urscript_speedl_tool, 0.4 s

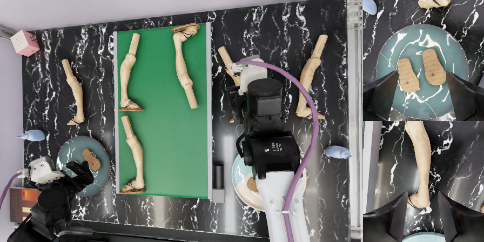R 53 617 47, -15 82 56, 97 0 25, 47. L -467 596 -155, -41 64 65, 90 19 39, 75. Camera 705, -20 98 -1, 98 20 0

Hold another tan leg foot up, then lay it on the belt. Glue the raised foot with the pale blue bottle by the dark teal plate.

speedl(in_tool([0.000, 0.000, 0.000, 0.00, 0.00, 0.00]), a=5) # right
rq_move(121) # right
speedl(in_tool([0.010, -0.090, 0.075, 0.07, 0.23, -0.15]), a=5) # left
rq_move(35) # left
